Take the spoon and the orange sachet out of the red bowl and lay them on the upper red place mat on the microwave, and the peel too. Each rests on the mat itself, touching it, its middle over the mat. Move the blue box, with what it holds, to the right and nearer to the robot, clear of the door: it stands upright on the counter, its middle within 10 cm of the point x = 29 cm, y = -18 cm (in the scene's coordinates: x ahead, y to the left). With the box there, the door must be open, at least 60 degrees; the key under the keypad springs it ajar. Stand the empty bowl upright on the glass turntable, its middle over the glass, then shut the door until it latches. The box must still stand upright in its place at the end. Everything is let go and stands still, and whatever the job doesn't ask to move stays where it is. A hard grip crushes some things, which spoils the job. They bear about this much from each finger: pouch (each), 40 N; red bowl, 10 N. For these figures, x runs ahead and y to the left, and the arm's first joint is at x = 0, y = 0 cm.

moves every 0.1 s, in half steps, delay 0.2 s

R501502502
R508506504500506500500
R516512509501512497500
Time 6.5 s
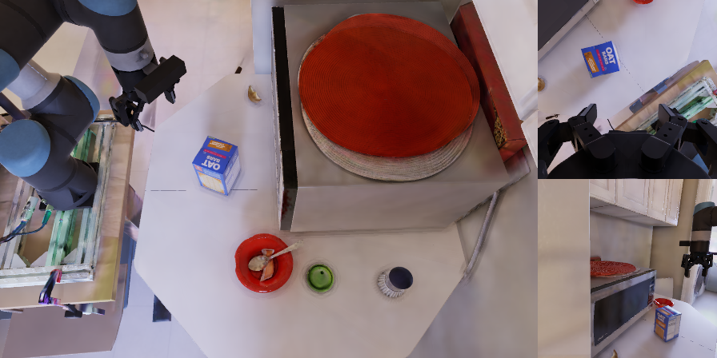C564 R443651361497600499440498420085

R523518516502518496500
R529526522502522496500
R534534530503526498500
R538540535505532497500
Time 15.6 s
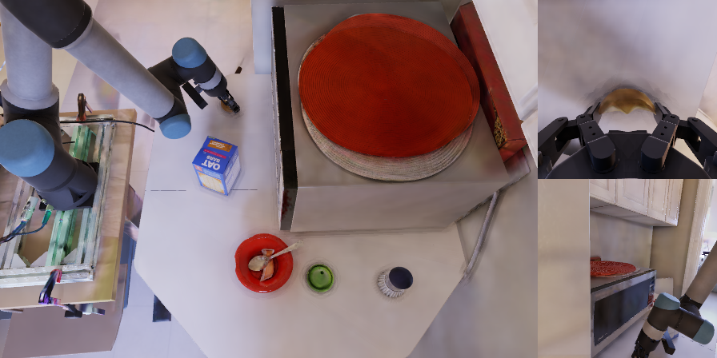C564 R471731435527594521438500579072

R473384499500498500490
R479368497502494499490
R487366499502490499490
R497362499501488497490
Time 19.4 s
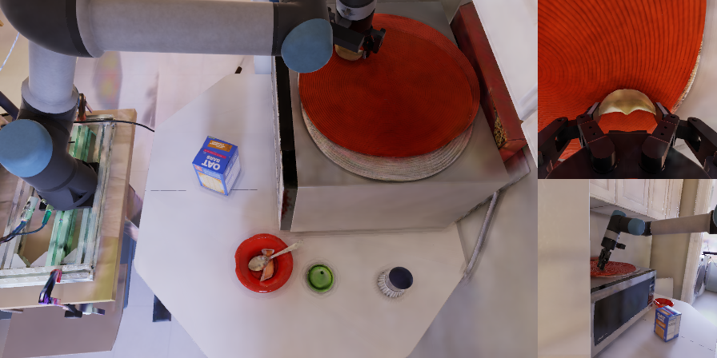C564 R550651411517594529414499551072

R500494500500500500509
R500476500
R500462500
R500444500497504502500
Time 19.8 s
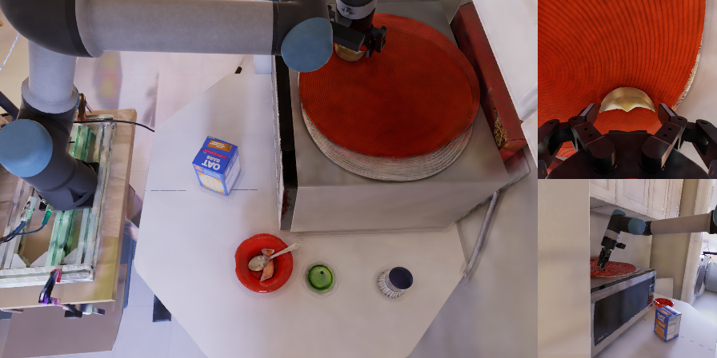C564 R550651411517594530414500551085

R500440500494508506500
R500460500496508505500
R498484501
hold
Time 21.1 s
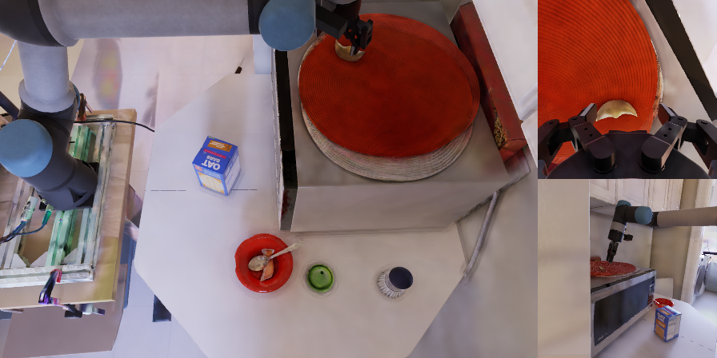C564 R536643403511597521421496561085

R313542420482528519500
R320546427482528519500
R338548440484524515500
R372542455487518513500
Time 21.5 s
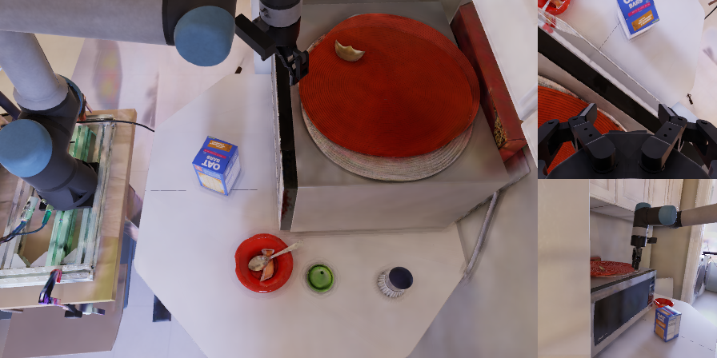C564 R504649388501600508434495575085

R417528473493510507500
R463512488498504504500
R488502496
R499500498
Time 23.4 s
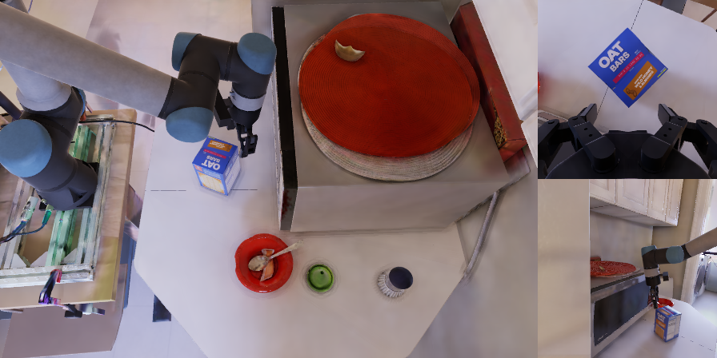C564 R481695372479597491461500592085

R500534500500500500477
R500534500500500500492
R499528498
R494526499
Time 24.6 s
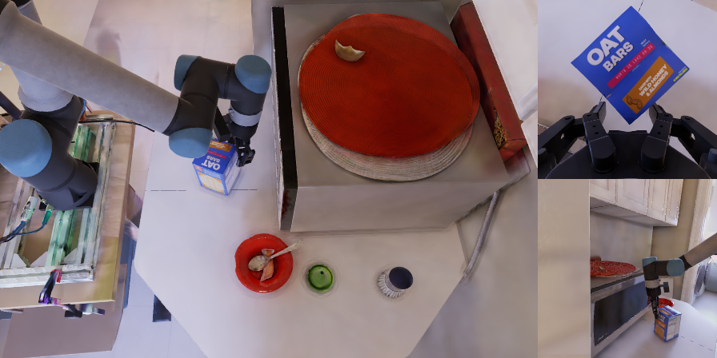C564 R479709371480597490458500591061

R471504500500472500500
R473502499500474500500
R472500497500470500500
R472498497500472500500
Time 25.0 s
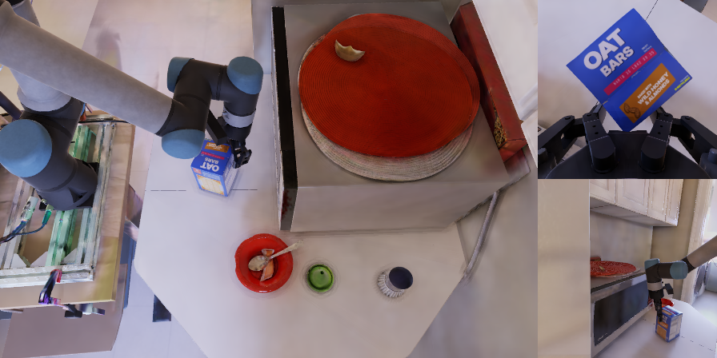C564 R475711371481597488447500585061

R474498493499474498500
R473498492499476498500
R468498488500472500500
R478498493500480500500
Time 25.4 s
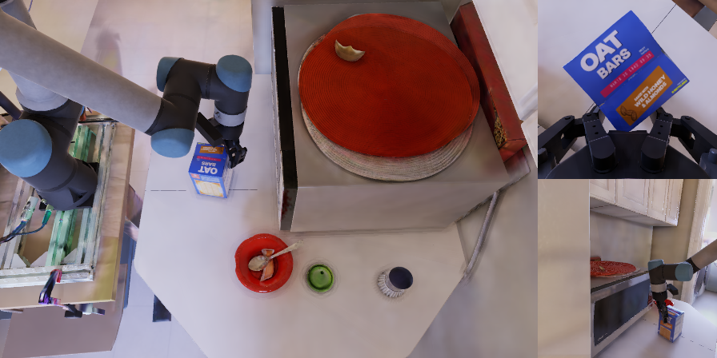C564 R471711370483597485433500574061

R481498489500484500500
R480498484499486498500
R473498477500482500500
R473498477500482500500
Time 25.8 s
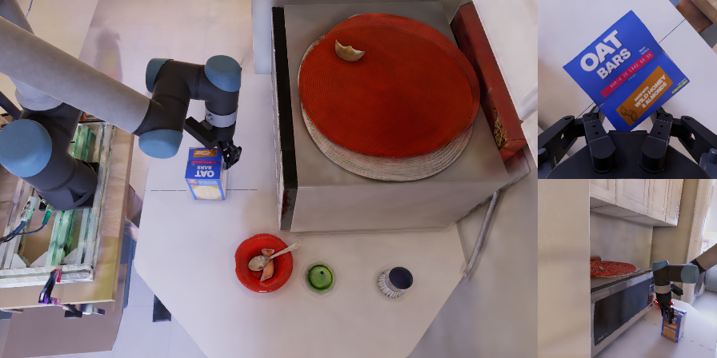C564 R467711368485597483424500565061

R477498479500484500500
R478498478499488498500
R479498476499490498500
R478498474500490500500
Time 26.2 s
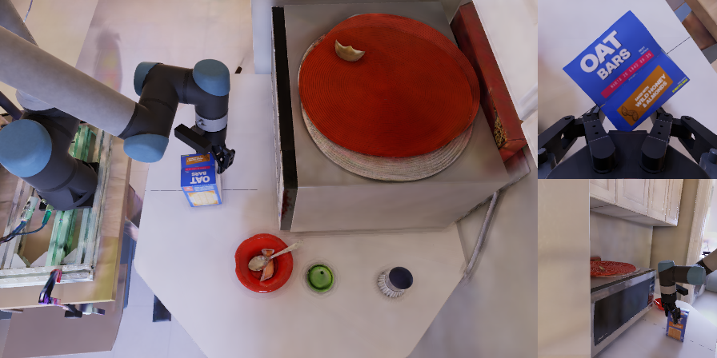C564 R462711364487597481418500557061

R478498474500490500500
R480498473500490500500
R480498473500490500500
R480498473500490500500
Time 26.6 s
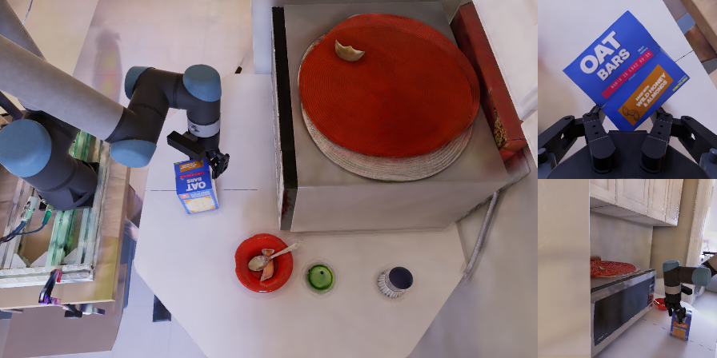C564 R459711360488597481414500552061

R482498481500492500500
R483498478
R485498477499496498500
R483500471499496498500
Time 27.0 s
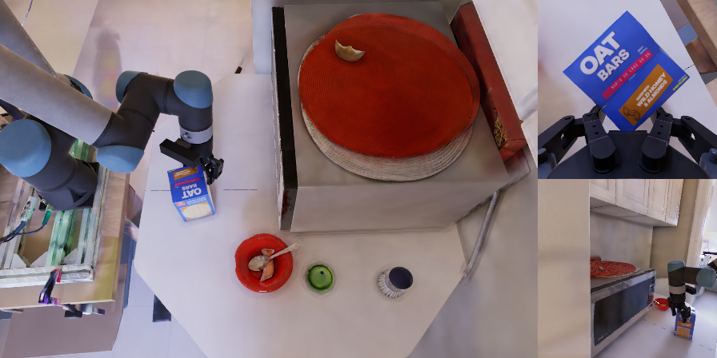C564 R456711355489597480412499547061

R483500471499494498500
R483498471500494500500
R481498472500494500500
R481498472500494500500
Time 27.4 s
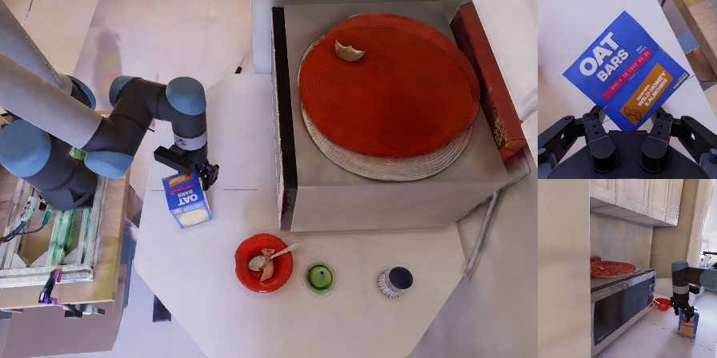C564 R453711350490597480410500544061

R485500477
R486498476
R487498473500496500500
R485498469
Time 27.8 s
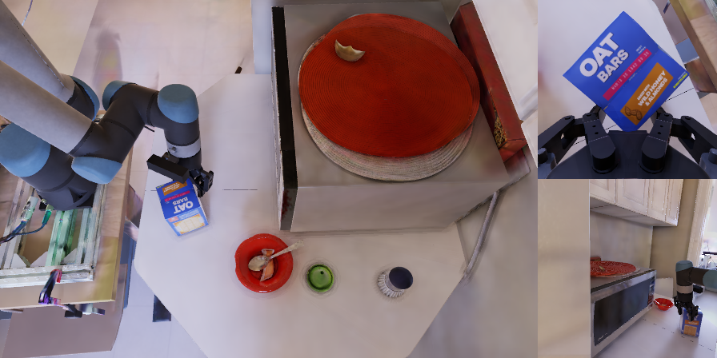C564 R450711346490597480409500542061

R485500469
R483500471499496498500
R483500471
R483498471
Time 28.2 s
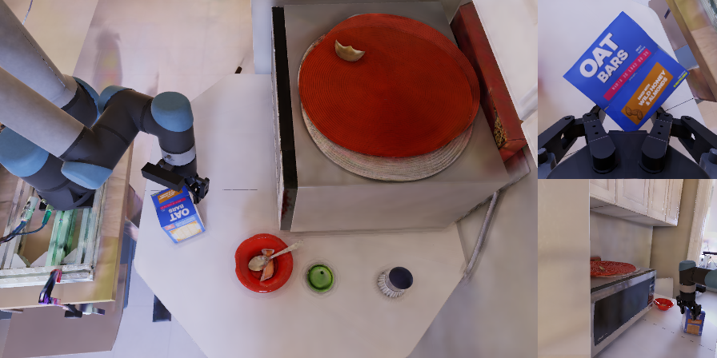C564 R448710340491597479408500540061

R488498479500498500500
R489498476
R489500476500496500500
R485500469
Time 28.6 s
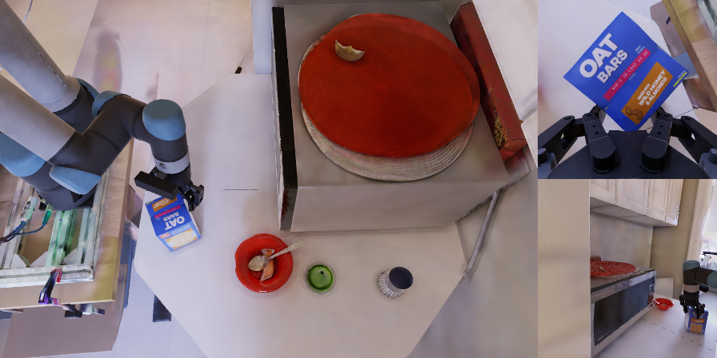C564 R445710336491597479408500538061

R484500472
R488500479500498500500
R498474501
R508450523
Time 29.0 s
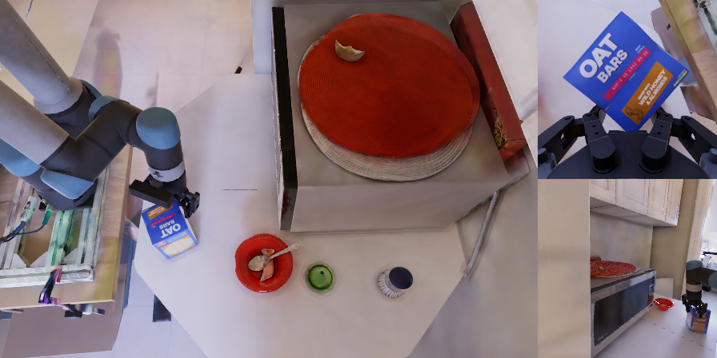C564 R443710330492597479407500537061

R511410531502496499500
R512390528503490498500
R510394522507476496500
R512416521509464496500
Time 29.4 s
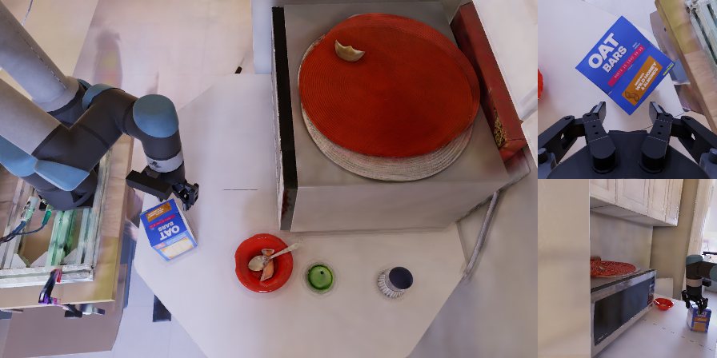C564 R444700334491598480406499535061

R509438518512458497500
R509440518512458497500
R507452514511466498500
R507460510508472497500
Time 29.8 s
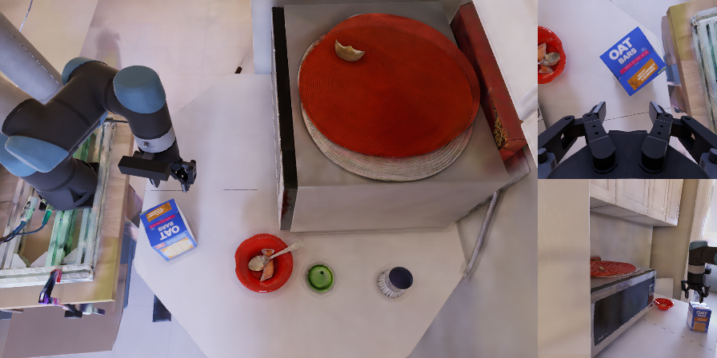C564 R445686337497599485401499514061

R503478505504484499500
R501488502502492499500
R501496502
R502496499
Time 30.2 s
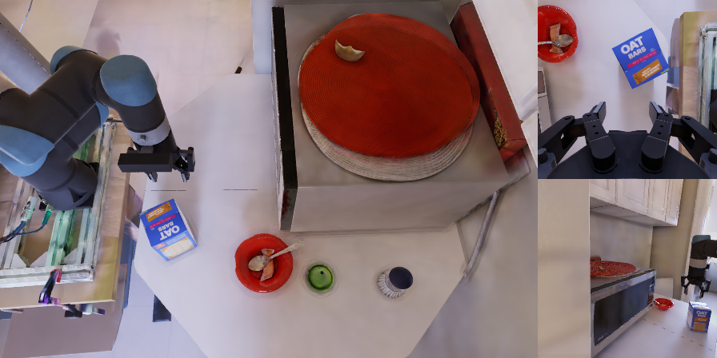C564 R446680339500599490400499498061

R502496499
R502496499
hold
hold
hold
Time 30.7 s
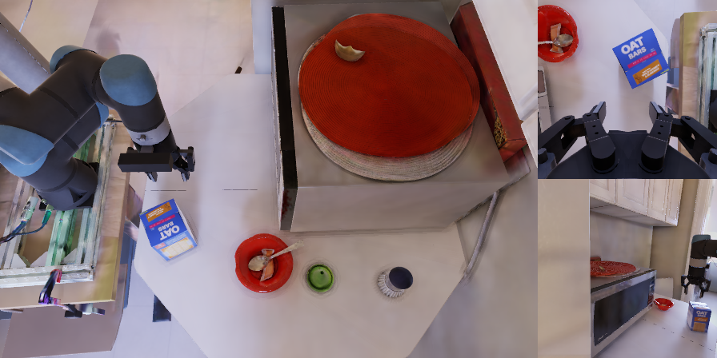C564 R446680339500599490400500498061

hold
R503500501
R506502498502496499500
R514504496503490498500
R521508491503484498500
R528512488503480498500
R534516487505476497500
R539518483506472494500
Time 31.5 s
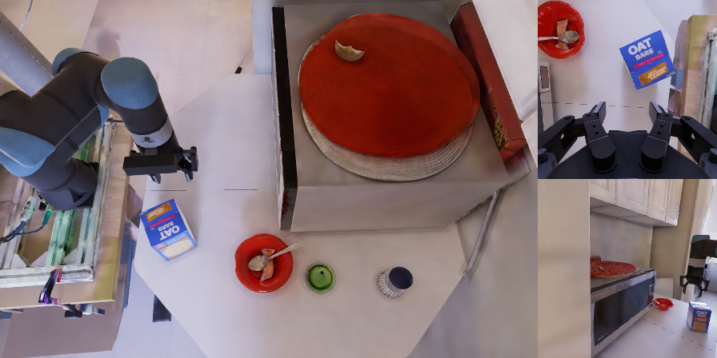C564 R449680338502600491400501491061

R544522480506466494500
R549524477504462492500
R553526475504460492500
R554526474505458489500
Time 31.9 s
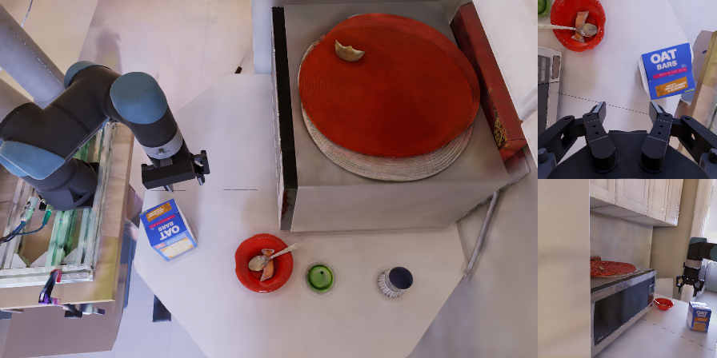C564 R456683336507600495404505473061

R557528470504454488500
R557532467503452486500
R558534464500450486500
R558536464500450486500
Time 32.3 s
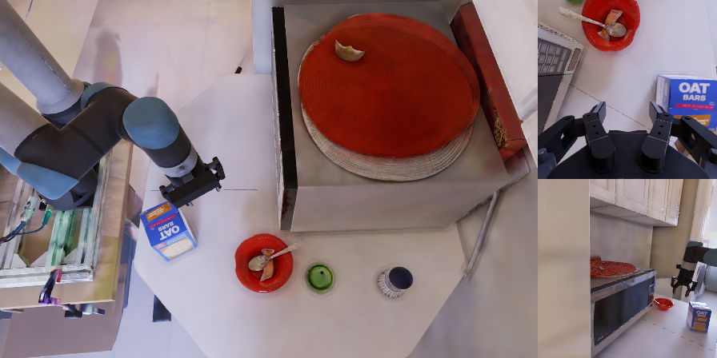C564 R466688331514599501416513448061

R557536462497448485500
R556538461496448483500
R553538460495448482500
R551538461494450480500
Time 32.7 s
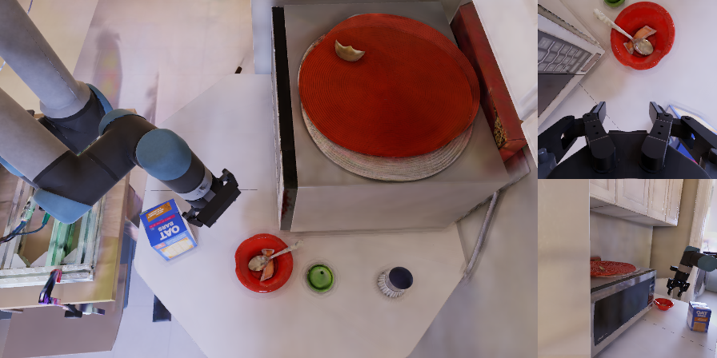C564 R477694325523597506438519424061

R548538461491450479500
R546540460490452481500
R541540461490454481500
R538538463490456481500
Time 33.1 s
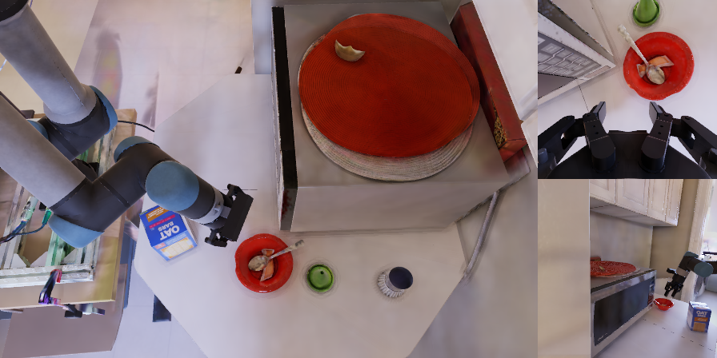C564 R486700318532594510468521407061

R533536463487458480500
R530534466485460481500
R527534468486462483500
R523530473487466484500
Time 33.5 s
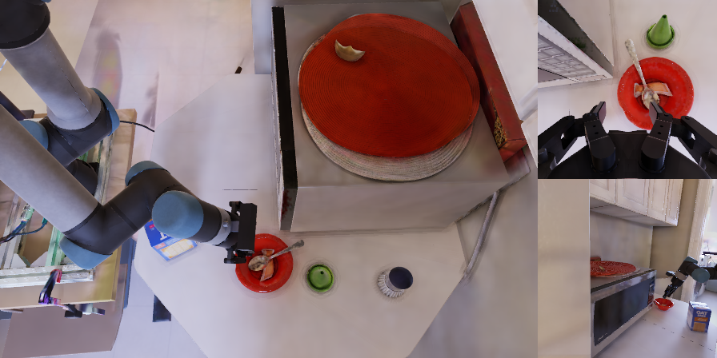C564 R493706311541590514498516401061

R519528475488470486500
R514526478488474486500
R513522480489478488500
R509518484493484490500
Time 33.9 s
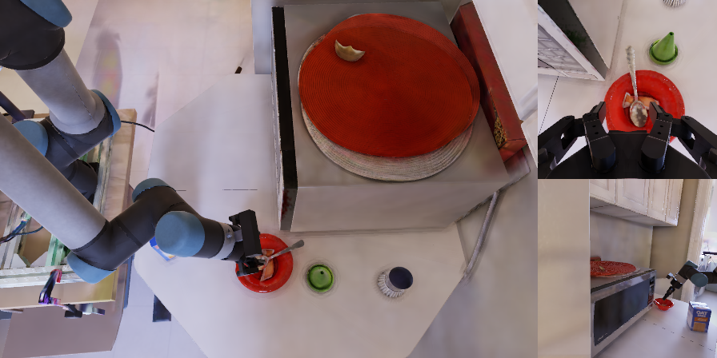C564 R497711306547587515520507402061

R505516489496488493500
R503512493498492497500
R499508496
R499504498
